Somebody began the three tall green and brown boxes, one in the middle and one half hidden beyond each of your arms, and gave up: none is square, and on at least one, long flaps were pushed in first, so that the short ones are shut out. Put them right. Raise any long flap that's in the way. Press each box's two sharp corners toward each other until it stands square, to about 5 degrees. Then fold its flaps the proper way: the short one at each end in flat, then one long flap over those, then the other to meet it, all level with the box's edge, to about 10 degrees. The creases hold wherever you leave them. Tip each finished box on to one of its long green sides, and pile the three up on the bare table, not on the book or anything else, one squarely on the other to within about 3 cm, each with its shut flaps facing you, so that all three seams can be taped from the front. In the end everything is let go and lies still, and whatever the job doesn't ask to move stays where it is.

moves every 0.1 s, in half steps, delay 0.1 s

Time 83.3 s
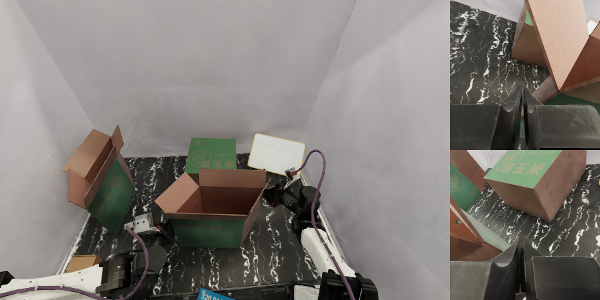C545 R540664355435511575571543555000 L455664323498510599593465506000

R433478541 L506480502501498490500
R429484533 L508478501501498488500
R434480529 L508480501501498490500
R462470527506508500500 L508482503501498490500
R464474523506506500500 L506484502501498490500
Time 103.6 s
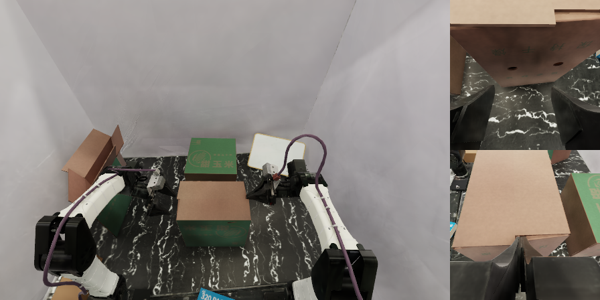C545 R525650336402518507507495600000 L454671340591541495497495400076

R498508500498500494500 L500500498
R498504500498500494500 L502502498
R504496500498502494500 L502504496
R510490501497504492500 L505506492
R524490502495508488500 L507506491
R534492501495512486500 L509504489500498500500
R538508497493510483500 L509500491
R537522493493506481500 L511496491
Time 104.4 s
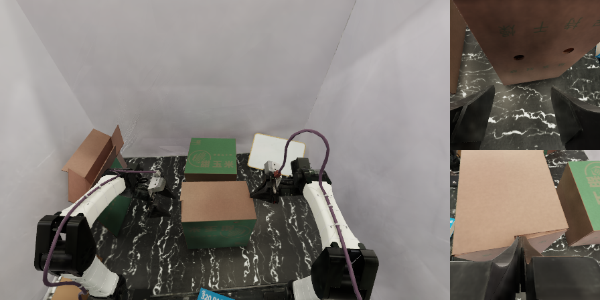C545 R531652338405528513513499599000 L454675339591541495498492400076

R521538490491498481500 L513490491
R507542487493490483500 L515490489
R491544485497484490500 L513492487504498500500
R483546485496482494500 L513492489
R479536486498484500500 L511490491
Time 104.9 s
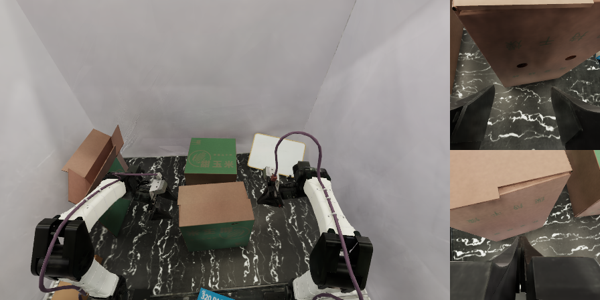C545 R537666338411545509512504599000 L455676337591541496500492400076

R471528484500484504500 L510490495
R467516485503486508500 L508492495
R467508489505486512500 L509492493
R466502493507488513500 L507490492
R468496497507490515500 L507488492
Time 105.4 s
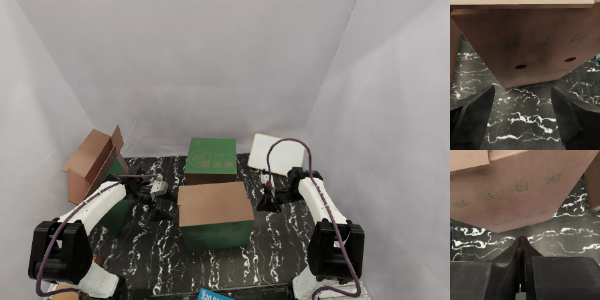C545 R537675337413549501506508600000 L456676337591541497500492400076

R468490495507492515500 L506488494
R468488497507492515500 L507490492
R468488497507492515500 L507490492
R466492497507492515500 L507492492
R466490495505492514500 L504494498
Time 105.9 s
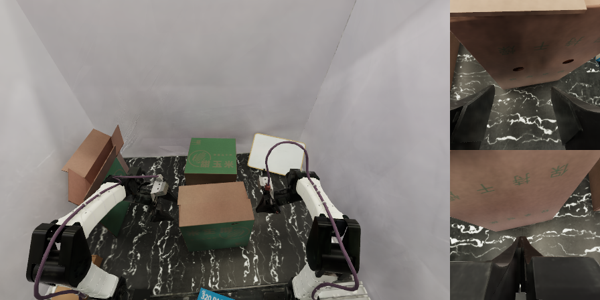C545 R537679336413549499503507600000 L457675336591541497500494400076

R468484497505494514500
R470476498507496515500 L500504502
R470472498507496515500 L498504500
R470472498507496515500 L498504500
R470470498505498514500 L498504500
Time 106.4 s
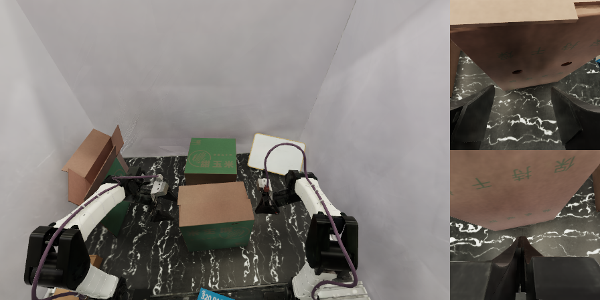C545 R536681336413549497501507600000 L457674336591541498500495400076

R472470498505498514500 L498504500
R478472500505500514500 L498504500
R484472501503502514500 L498504500
R488476501503502512500 L500504500
R492480499503502508500 L498504500
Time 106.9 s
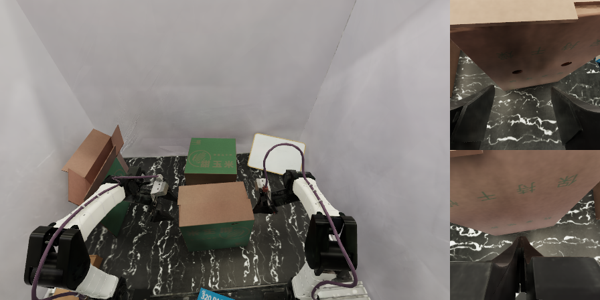C545 R533679336411546497499506600000 L457674336591541498500495400076

R494488500 L498504500
R498494500
hold
R502506500
R502506500
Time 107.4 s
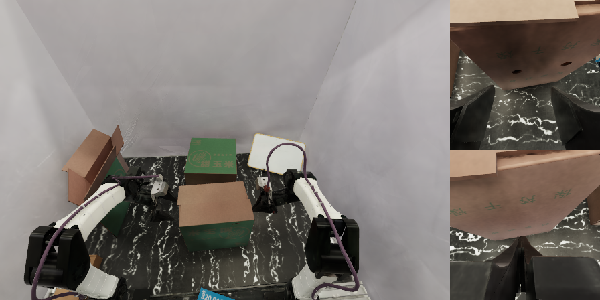C545 R532676336410543498500504600000 L457675336591541498500495400076

R502506500
R502506500
R502506500
R502506500
R502506500
R502506500
R502504500
R502506500
R502504500
R500504500
R500504500 L503500490500494500500
R500504500 L506500480500490500500
R494504500502498500500 L516498471502484500500
R488502499506496500500 L528482472508480501500
R476500498512492501500 L539476489512484499500
R468496499520490504500 L541476509510486499500
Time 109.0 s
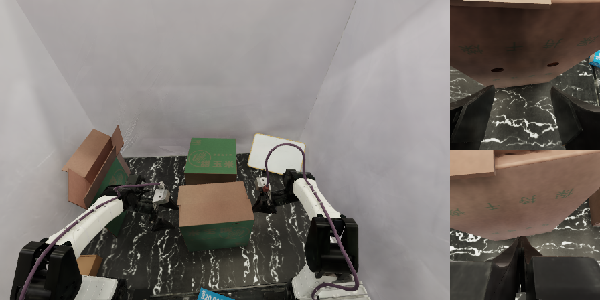C545 R531678336410543497498504600000 L460678327590543502506492401076

R464490501524488504500 L542480527508488497500
R464484503528488504500 L540488529504490498500
R469474508528492506500 L532488525504492498500
R475474506526494506500 L528486520506494498500
R476470502519494508500 L527482516508500497500
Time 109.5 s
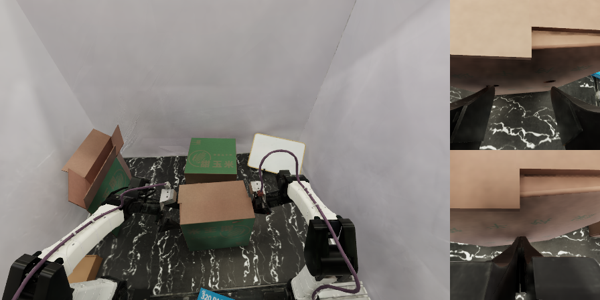C545 R527679336410544496493495600000 L464677330589544507512491401076

R476468498513494507500 L525478512510502497500
R476448494509494507500 L523460508510506495500
R476430494509494507500 L523440508510506495500
R478406496513494507500 L523416508512506495500
R478388496515494509500 L525396508515508491500
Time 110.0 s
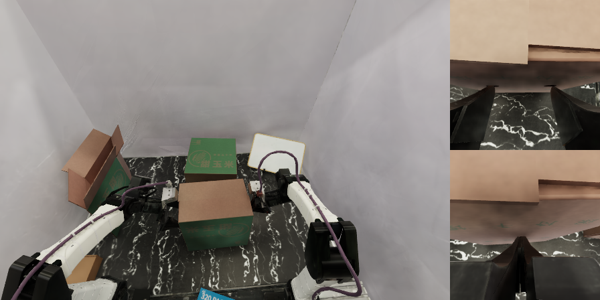C545 R527676338411545497493492599000 L465675330588547509515491402076

R479386492521496510500 L525388512523510490500
R477392488525496512500 L527392510529510490500
R475400488533496513500 L527398512539512491500
R472404494539496513500 L527400516551514492500
R470406500545494516500 L527394520561516493500
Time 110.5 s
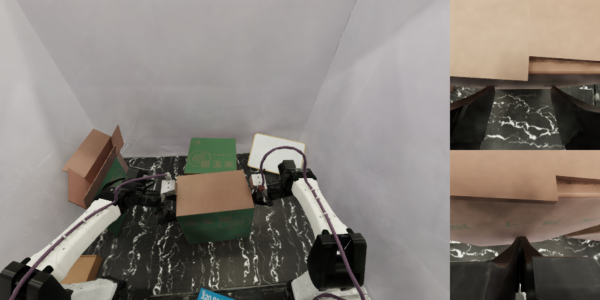C545 R527664339411546504494480598000 L465665332587549512515498401076

R470408504551494516500 L526390524565516491500
R471414506553494514500 L526388526569518491500
R471418506553492514500 L526390524569518491500
R471420510553492514500 L528388526571520490500
R473422512555492512500 L528386528573520490500
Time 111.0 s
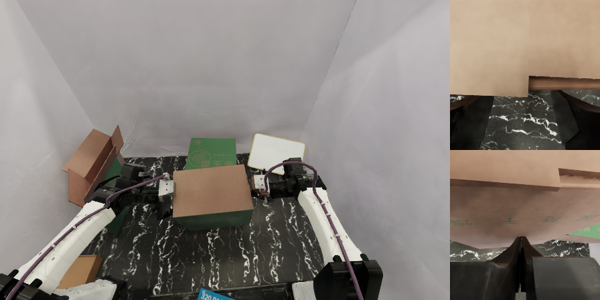C545 R526654341411542517496456590000 L464658336585549521512521403076

R473426514555492512500 L528382532575520490500
R473424514557492511500 L527380534577520490500
R473422518560492509500 L529380534577520488500
R473424518560492509500 L529380534579520488500
R473424516560490509500 L530380532579520488500
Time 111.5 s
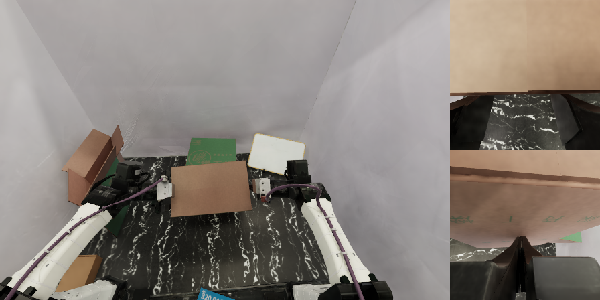C545 R526647345411535528498434575000 L464652341584545529507545411076

R473426514560490507500 L528380530579522488500
R473428512562490507500 L528384526579522488500
R471428510562490507500 L528390522577522488500
R469430508562490505500 L526396522577522488500
R467428505562488505500 L524402522577522490500
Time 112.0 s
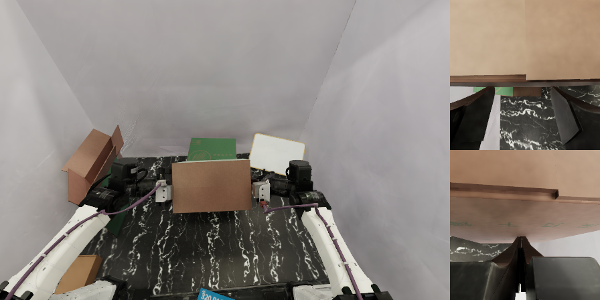C545 R526643351412527539500417556000 L464645347585537537503569427076

R467430507564488505500 L524408524575522490500
R467432509566488505500 L524410524575522490500
R469434516566488503500 L526414530575522490500
R468432524568488501500 L525416536575524490500
R469434536568488501500 L524422548575524490500
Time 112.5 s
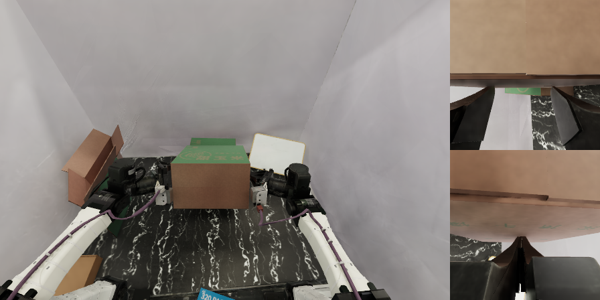C545 R525640356412516544500406533000 L463641355585526545500587450076

R468446548568490499500 L524430554573526492500
R469454560566492499500 L523438562571526494500
R473452566568492499500 L521436566571526494500
R472450572562492499500 L521434568565526493500
R474444574558494499500 L519430568557526492500
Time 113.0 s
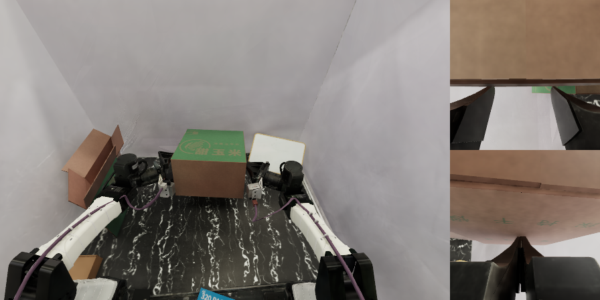C545 R523643370411507546499401512000 L461644372587516547498596472076

R475432558552494498500 L520420552551524494500
R475422558548494500500 L520410554547522494500
R475426562542494499500 L518414556543520493500
R475436564536494501500 L518426554537518495500
R475460566530494500500 L518446558530518496500
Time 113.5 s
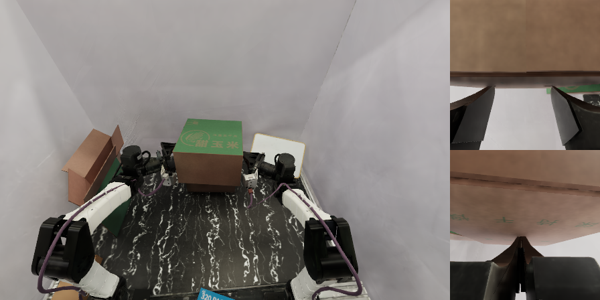C545 R522643386411502546498400501000 L460643387588509546499598482076

R475474566526494500500 L518458558526518496500
R475470560526494500500 L518458556526516496500
R476470552526494500500 L518460548526516496500
R477470538526494500500 L519460534526516496500
R478464530526494500500 L518454525526516496500
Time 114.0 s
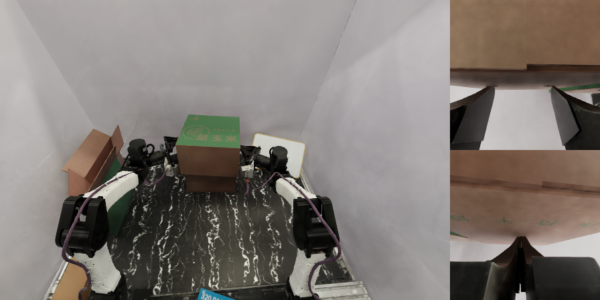C545 R521650399411502546499400501000 L459650401589509545499598482076

R478460524526494500500 L519450518526516496500
R478458518526494500500 L519448514526514498500
R479454510526494500500 L520444506526514498500
R479454506524494500500 L520444504526514498500
R479454506524494500500 L520446504524514498500
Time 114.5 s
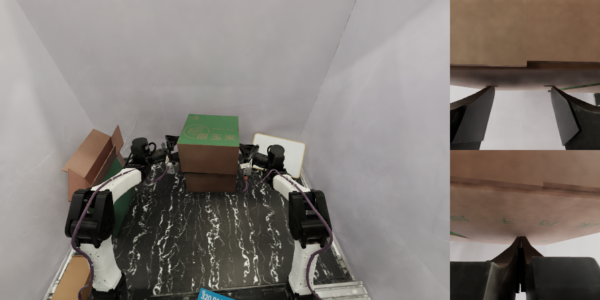C545 R521652404411501546499400499000 L458652405589509545499599483076

R479458508522494500500 L520448506524514498500
R479460508522496500500 L520450506524514498500
R479462506522496500500 L520452504522512498500
R482462503522496500500 L522452498522512498500
R482460501520496500500 L520450496520512498500
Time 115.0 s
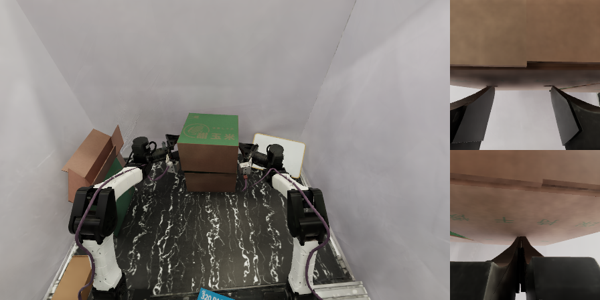C545 R520653406411500546499400498000 L458653408589508544499599485076

R482460499520496500500 L521448494520512498500
R482458499518496499500 L521448494520512498500
R482458499518496499500 L521448494520512498500
R482458499518496499500 L523448492520512498500
R482462497518496499500 L521450492518512497500
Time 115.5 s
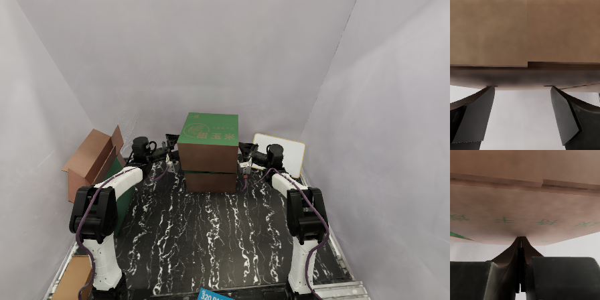C545 R520651407411499546499400495000 L458651409589507545499599487076

R484472495514496499500 L521462488514512497500
R485484493508496499500 L519476485510512499500
R485492493 L519492485504510500500
R485494493 L519500487500508500500
R485494493 L519502487498508500500
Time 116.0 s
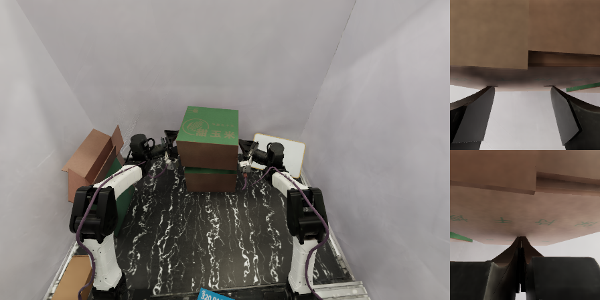C545 R520648407411497546498401490000 L458646409590503543500600495076

R485496493 L519502487498508500500
R485496493 L519504487498508500500
R485494493 L519504487498508500500
R485500493 L519512487498508500500
R485504493 L519520487496508500500
R485514493 L519536489496508500500
R485522493 L517556489494508500500
R485532493 L517570487492506501500
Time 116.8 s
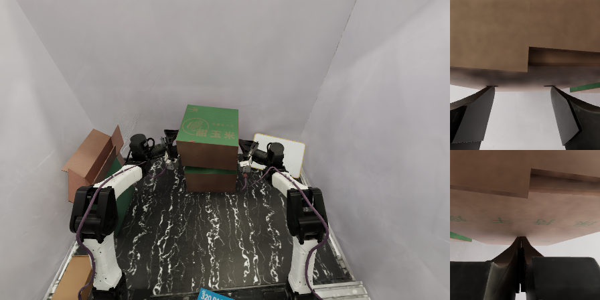C545 R520649408411497546498401489000 L458645409590501543500600499076

R485538491 L517580485488506501500
R487536487 L515576485486506501500
R487530485 L515566487486506501500
R493522485 L509556487488506501500
R499518486 L503548486488506501500
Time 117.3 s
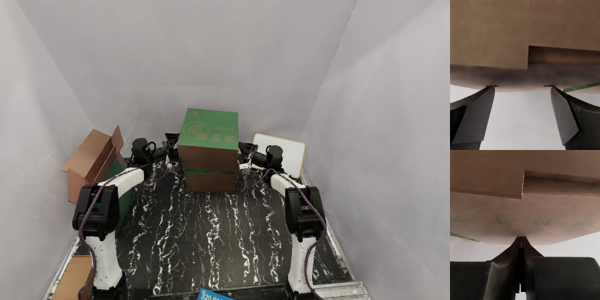C545 R520654408411497546498401490000 L458651409590501543500600499076

R509518487 L491546485488506501500
R517520487 L483546487486504501500
R519520487 L481548490486502501500
R527520490 L476546494486500501500
R535518493 L474544498486496501500
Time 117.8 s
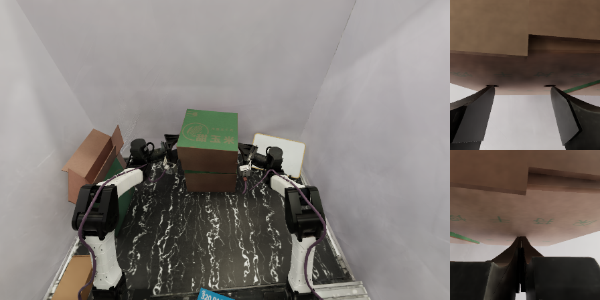C545 R520654407410496543498401488000 L457651407593500537500600499076

R540518497 L468544501486494501500
R544518499494504502500 L463544507486490501500
R544516501494506502500 L463544509486488501500
R546518504492508501500 L461544511486486501500
R550520506490508501500 L455544514486486501500
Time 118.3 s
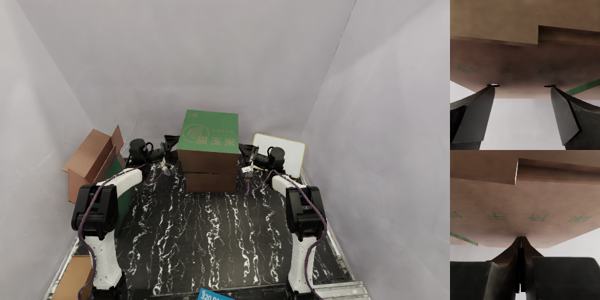C545 R520653405408496539498401485000 L458651405594500533500600499076

R546520508490508501500 L457542515486484501500
R545520510490510501500 L459542517486484501500
R545520512490512503500 L463542517486482501500
R547520514490514503500 L465542517486482501500
R547520514488514503500 L465542517486482501500
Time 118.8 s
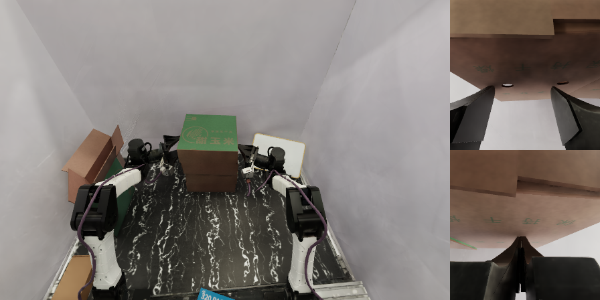C545 R520653404407495537498401484000 L457651405595500532500600500076

R547524514486514503500 L465542517484482501500
R541522513488512503500 L469536518486484499500
R527514508490510501500 L475526516488486499500
R510506505494506502500 L485518513492488499500
L493512509494492500500
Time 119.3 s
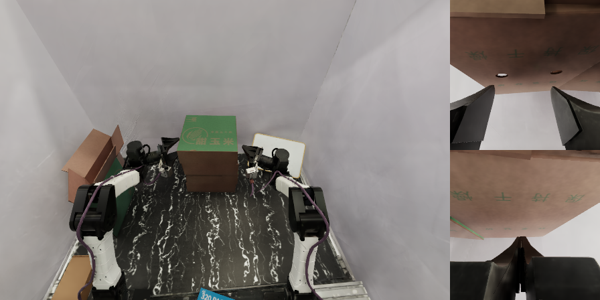C545 R526656405409497541498401489000 L453655406593502537499600496076

L498508506
R498496502
R498496500
R500494500
R500492498
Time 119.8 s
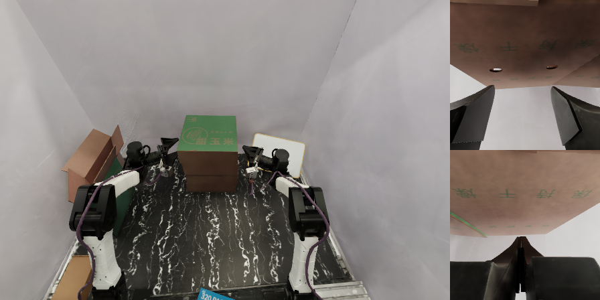C545 R526657406410497543499400491000 L452656407592503540499600494076

R500492498
R498492498
R498492498
R500492498
R500492498
R500492498 L502496498
R498492498 L502496498
R498492498 L502496498
R498492498 L502496498
R500492498 L502496498
R500504498500500500514 L504496498
R498516498498498500507 L504494496
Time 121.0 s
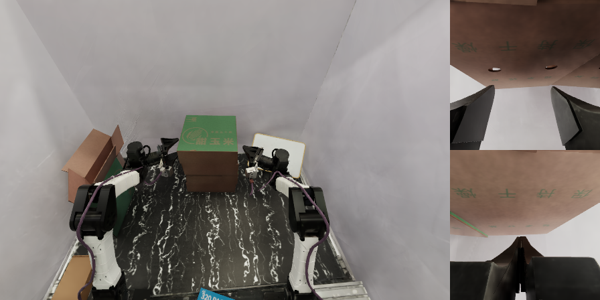C545 R526657406410497543499400491001 L452657407592503540500600493076

R496544496492498499516 L508490495
R496570494486498501508 L509488493
R494590494482498501522 L511484491
R494594496482496501514 L511482491
R492590499482496501509 L513480489
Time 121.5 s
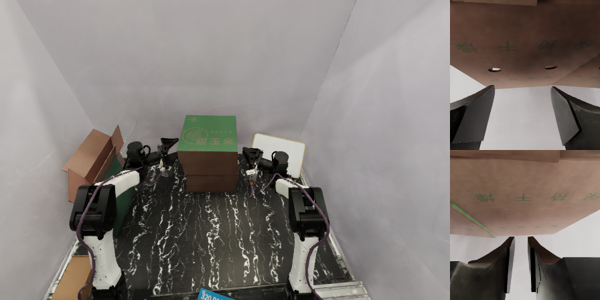C545 R527662404410499543499400495029 L452657407592503539500600493076

R486592501482496501506 L515478487
R482588499484496501505 L515476487504500500500
R478578498486496501500 L513476487
R472566498488496501500 L513474487
R470556500490496501500 L511472487
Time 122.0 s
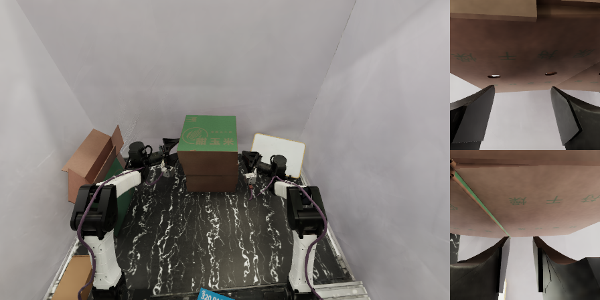C545 R525669404410501543499400500034 L454657406592503538500600493076

R470552502490498501500 L511472487
R474552502492500501500 L511472487
R474552504492500501500 L511472487
R478550504492500501500 L511470487
R480550504490500501500 L509470487
